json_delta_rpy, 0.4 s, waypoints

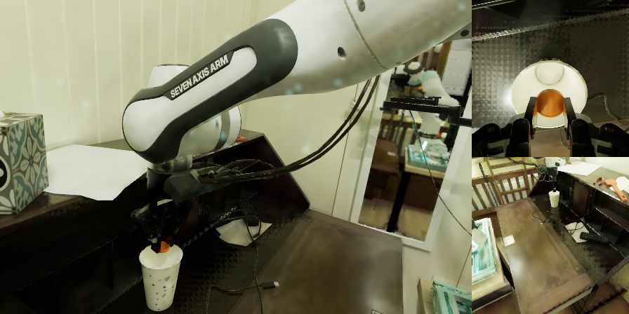R 622 158 145, 3 0 -100, -19 -98 -1, 30. Camera 282 568 495, 41 -86 -28, -88 -46 10

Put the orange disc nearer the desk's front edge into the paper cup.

{"arm": {"position": {"x": 2.5, "y": -0.7, "z": -32.7}, "rotation": {"roll": -0.3, "pitch": 0.0, "yaw": 0.1}, "grip": 0.00}}
